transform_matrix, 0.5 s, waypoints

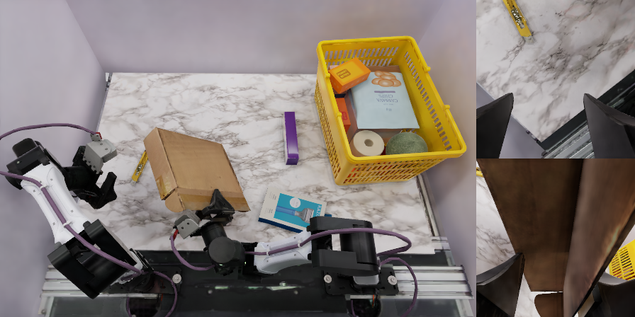R 186 119 172, 92 39 -1, 30 -69 66, 50. L 217 399 184, 45 -41 -79, -66 -75 0, 80. Camera -131 38 983, 48 0 -88, 0 -100 0
right matrix: -0.252 0.302 0.919 0.186 0.609 -0.689 0.393 0.119 0.752 0.659 -0.010 0.172; gripper: 0.050
left matrix: 0.595 -0.664 0.452 0.217 -0.525 -0.748 -0.407 0.399 0.608 0.005 -0.794 0.184; gripper: 0.080

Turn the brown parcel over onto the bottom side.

right matrix: -0.401 0.114 0.909 0.185 0.910 -0.070 0.410 0.127 0.110 0.991 -0.076 0.159; gripper: 0.010
left matrix: 0.596 -0.664 0.452 0.217 -0.525 -0.748 -0.407 0.398 0.608 0.005 -0.794 0.184; gripper: 0.081
